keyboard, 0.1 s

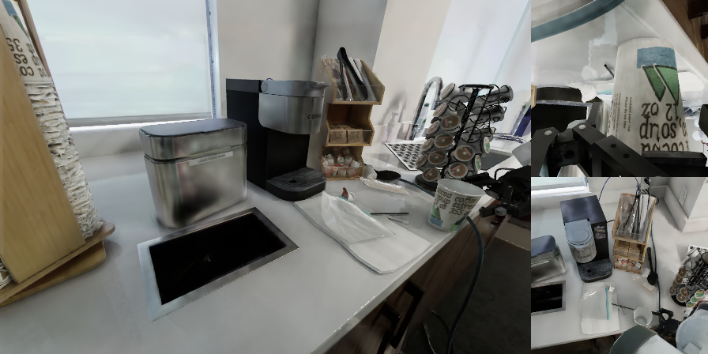R 498 260 451, -88 47 4, -5 0 -100, 88. Camera 329, 2 42 91, 100 -4 0

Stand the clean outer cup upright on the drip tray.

> a2
